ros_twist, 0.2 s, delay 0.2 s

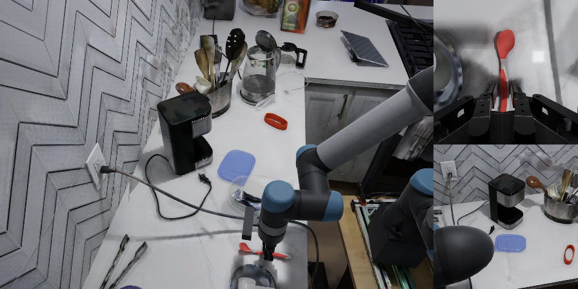R 441 178 21, 0 0 -100, 0 -100 0, 23. Camera 500 686 976, 12 -69 -71, -99 -17 -1

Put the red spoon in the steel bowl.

twist: {linear: {x: 0.005, y: 0.016, z: 0.061}, angular: {x: 0.00, y: 0.00, z: 0.00}}
gripper: {position: 0.000}
